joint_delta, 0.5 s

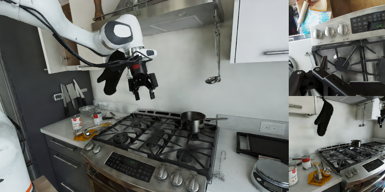R joints -6 -15 -10 -122 -13 110 -7, 459 -186 382, -2 -19 -98, 8 98 -19, 89. Camera -3 -559 546, 75 61 -24, 62 -78 -7

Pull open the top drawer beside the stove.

R691630589476255614715500
